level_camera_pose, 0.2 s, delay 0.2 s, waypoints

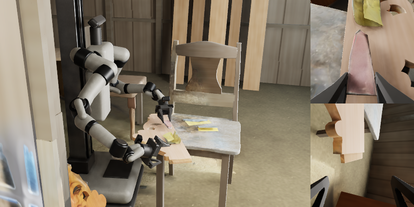R 36 748 1402, 75 40 53, 43 -90 7, 86. L 64 773 1834, 15 57 -81, -98 1 -18, 36. Camera 827, 0 34 94, 100 0 0
R509687600575540553543410507086 L516693709515557419402501482036

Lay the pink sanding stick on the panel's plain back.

R509687600574540553543410507086 L516694708514556418402499482030
